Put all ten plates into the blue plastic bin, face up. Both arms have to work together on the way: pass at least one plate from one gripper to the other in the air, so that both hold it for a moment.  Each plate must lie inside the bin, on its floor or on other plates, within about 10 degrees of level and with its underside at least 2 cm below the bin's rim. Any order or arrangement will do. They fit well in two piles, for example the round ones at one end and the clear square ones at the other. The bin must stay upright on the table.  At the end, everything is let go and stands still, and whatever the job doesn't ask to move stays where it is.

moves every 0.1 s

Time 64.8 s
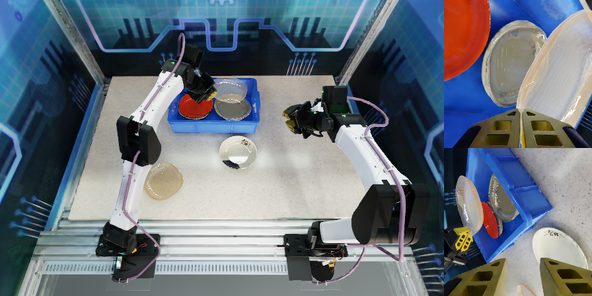C560 R552660373450566556543575450027 L492671409547581534570442541003

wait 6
L503506500
L505512501499500500498
L510527503497501501498
L513542505495502502498
L514547506495502502498
L515541502496502501498
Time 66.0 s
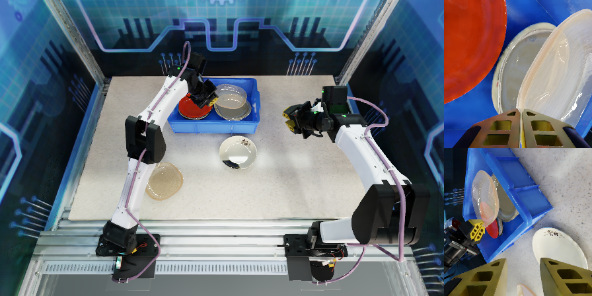C560 R552660373450566556543575450027 L493685411545585528572447545003

L514523499498502500498
L513509501
L511503503
L509500503
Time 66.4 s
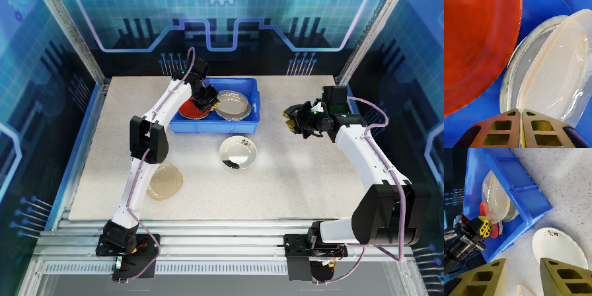C560 R552660373450566556543575450027 L494689410545586526573449545003

L509499503
L509499502
L508499502
L508499502
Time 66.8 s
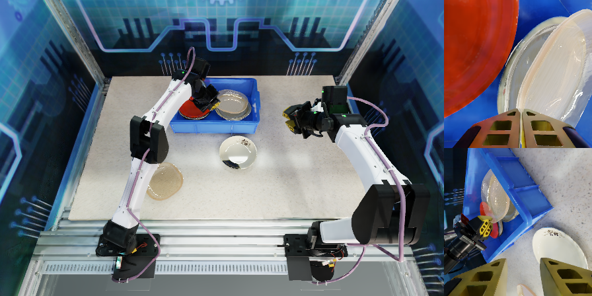C560 R552660373450566556543575450027 L495689411545585526573448545003

L508500501
L506501500
L503491501502500499514
L501480502504500498512
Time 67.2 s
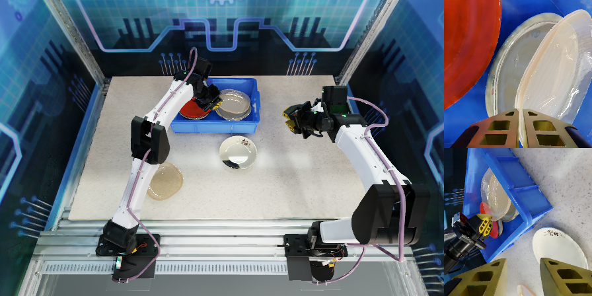C560 R552660373450566556543575450027 L497688411546584528573446543010

L501465505508501494509
L503449509512502490500
L494430501516504485500
L485410494520506481500
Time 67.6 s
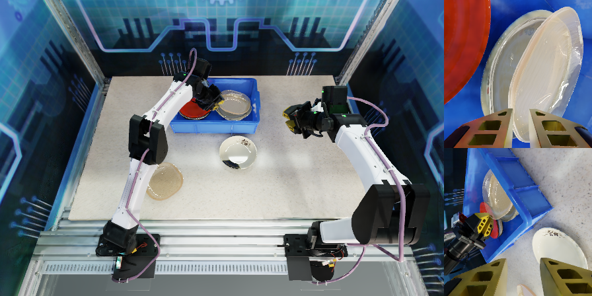C560 R552660373450566556543575450027 L497686410551581529570441540014

L466413473522508484500
L449421464524509488500
L440452450520511496500
L442476445517514502500
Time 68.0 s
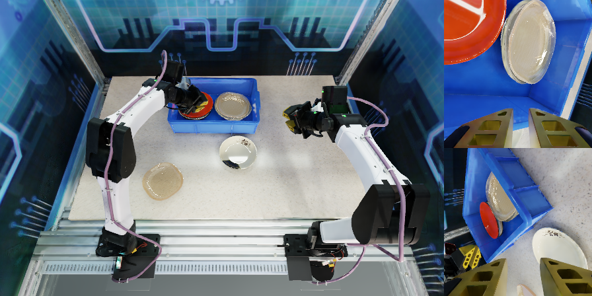C560 R552660373450566556543575450027 L481672395559572536567431528014

L445494439515516506514
L446502435513517509514
L444502432513518509508
L444500433513519509500
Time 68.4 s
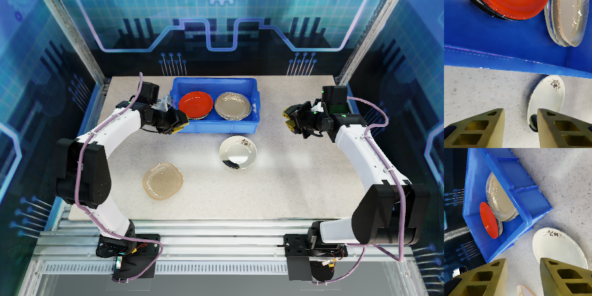C560 R552660373450566556543575450027 L463677375557575534576436514028

L444503429512520510500
L445508424510521511500
L446512420507521511500
L447513419505520510500
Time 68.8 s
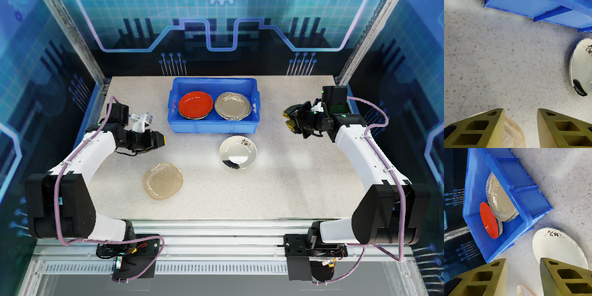C560 R552660373450566556543575450027 L443680356553578534584445497028

L452513425504517509500
L457512429503515507500
L469509439501513505500
L477507448500511503500
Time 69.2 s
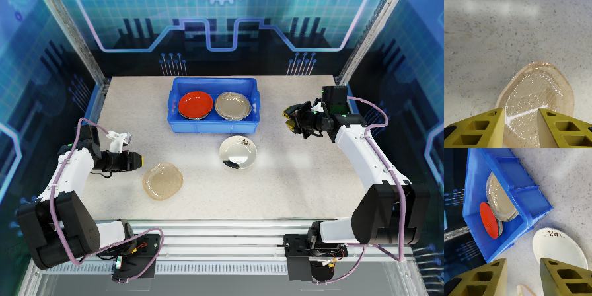C560 R552660373450566556543575450027 L427684342547581535588454489028

L489508458497509499500
L495511464493506495500
L503508471493505494500
L508505476493503493500
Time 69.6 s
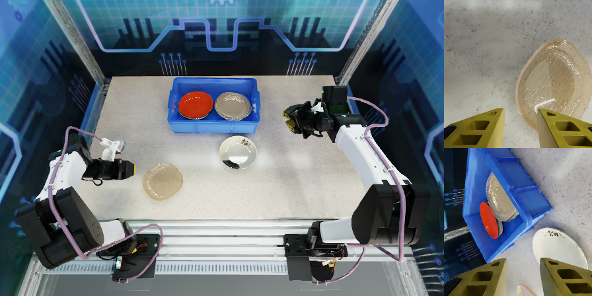C560 R552660373450566556543575450027 L421688335546583532589457484028

L512501480494502494500
L512499481495501494500
L511499482494501494500
L511499482494501494500
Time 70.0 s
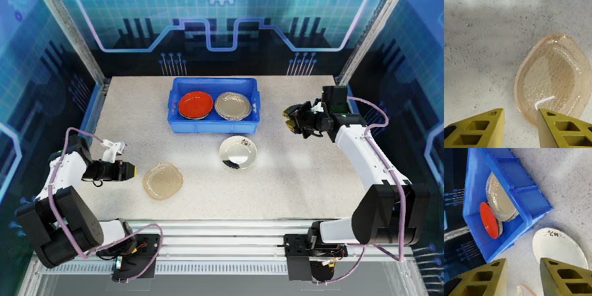C560 R552660373450566556543575450027 L421688334547583530588456483028

L510498484495500494500
L508498487496500495500
L506498491498500497500
L503497496
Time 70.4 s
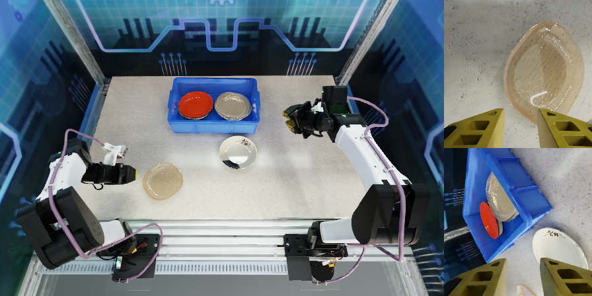C560 R552660373450566556543575450027 L423688331551582527586452485028

L502498499
hold
hold
hold
R496502500504497499500 L498507507495501497500
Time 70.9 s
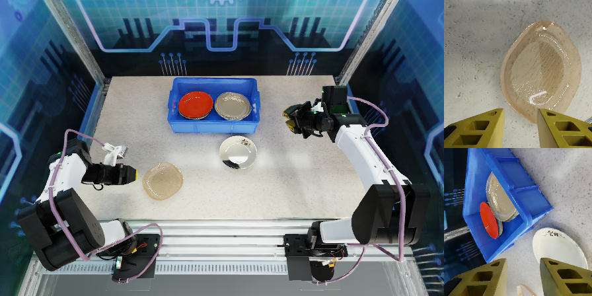C560 R552660374450566557543575450027 L424688330551582527586451485028

R492504500508494497500 L496514513490502495500
R482520488509488495500 L498529516482504491500
R472531477511483493500 L500538517478505489500
R465540466510480492500 L503534511481505491500
